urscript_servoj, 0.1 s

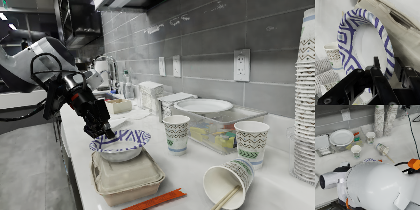R joints -19 -9 38 -152 -53 121 49, 394 -38 105, 10 -75 -66, -8 65 -75, 28. Camera 151 -544 307, 63 75 -21, 75 -66 -7
servoj([-0.3312, -0.1506, 0.6632, -2.6477, -0.9176, 2.1101, 0.8490])
rq_move(174)

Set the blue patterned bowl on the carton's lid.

servoj([-0.2519, -0.2471, 0.6988, -2.6070, -0.7499, 2.0100, 0.7503])
rq_move(137)
